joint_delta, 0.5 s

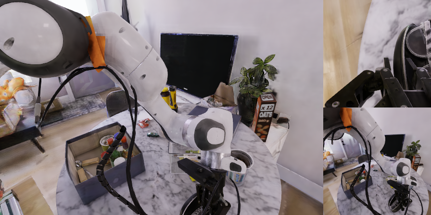R joints -15 48 -15 -97 -15 121 13, 446 -352 52, -53 -20 -83, 38 82 -44, 29. Camera 179 -436 601, 65 59 -48, 64 -76 -7

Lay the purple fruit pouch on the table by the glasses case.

R525455506544506408498499
